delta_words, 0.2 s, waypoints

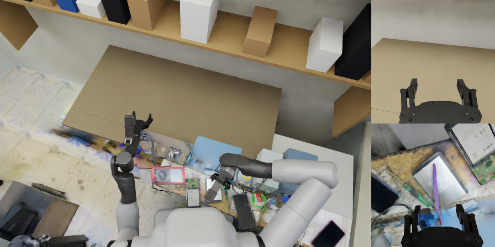R 168 1174 229, -5 100 -7, -83 0 56, 65. L -207 983 514, 13 24 96, 99 0 -14, 72. Camera 1245, 0 90 43, 100 0 0

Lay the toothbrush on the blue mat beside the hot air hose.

R down 8 near 2 ccw 2 open 1
